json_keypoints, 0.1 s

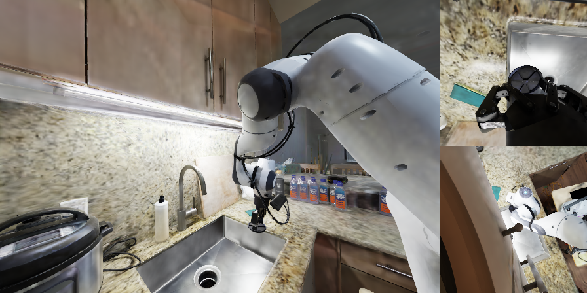R 475 -299 189, 15 6 -99, -14 99 4, 75. Camera 111 324 587, 70 -71 1, -71 -70 -2
{"arm": {"points": [456.8, -306.7, 307.1, 482.0, -346.1, 187.0, 468.3, -252.6, 190.6]}}

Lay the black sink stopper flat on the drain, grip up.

{"arm": {"points": [459.1, -267.7, 304.7, 485.2, -288.2, 186.2, 478.7, -234.3, 187.9]}}
